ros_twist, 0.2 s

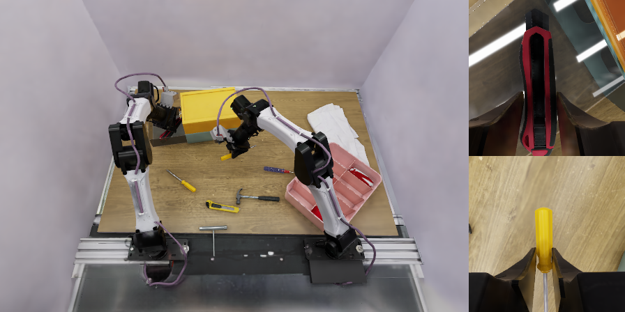R 347 52 85, -28 58 -76, 91 41 -1, 17. L 510 317 32, 35 -39 -85, -46 -87 21, 35. Camera -156 50 961, 49 -1 -87, 0 -100 1

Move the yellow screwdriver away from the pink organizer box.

right_twist: {linear: {x: -0.001, y: 0.001, z: 0.002}, angular: {x: 0.00, y: 0.00, z: 0.00}}
right_gripper: {position: 0.000}
left_twist: {linear: {x: -0.002, y: -0.001, z: 0.002}, angular: {x: 0.00, y: 0.00, z: 0.00}}
left_gripper: {position: 0.050}
